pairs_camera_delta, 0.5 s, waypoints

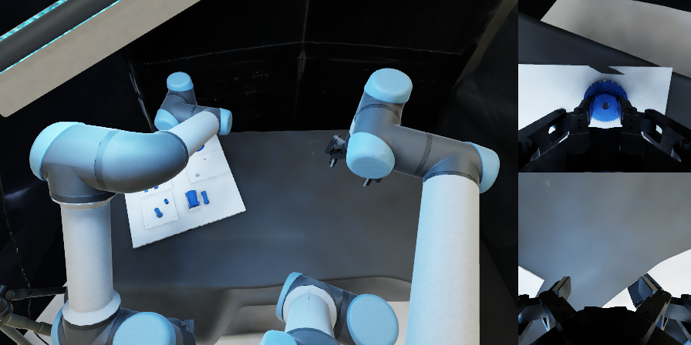R 229 1 796, 0 54 84, 80 51 -32, 85. L -247 -123 1209, 0 55 84, 93 -31 20, 31. Camera 982, 0 -55 -84

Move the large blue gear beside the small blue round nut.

R: position x=+0 y=+0 z=+0 grip=+1 | L: position x=-56 y=+11 z=-48 rotation rx=+2.1 ry=-0.3 rz=+0.7 grip=-31
